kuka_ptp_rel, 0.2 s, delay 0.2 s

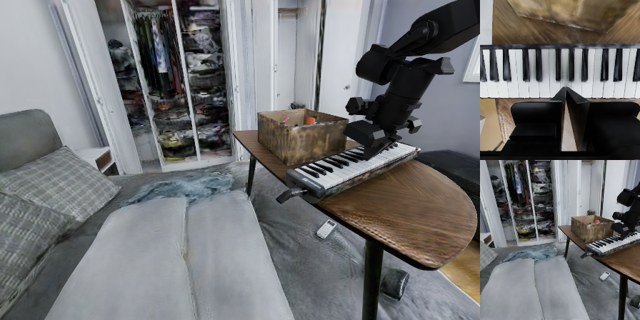R joints 4 120 95 -51 -2 -7, 459 37 59, 25 6 -97, 20 -98 -1, 0. Camera 131 446 258, 87 -27 -41, -31 -95 -4

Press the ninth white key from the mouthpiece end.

PTP_REL {A1 -0.02, A2 0.15, A3 -0.68, A4 0.81, A5 -0.01, A6 -0.01}
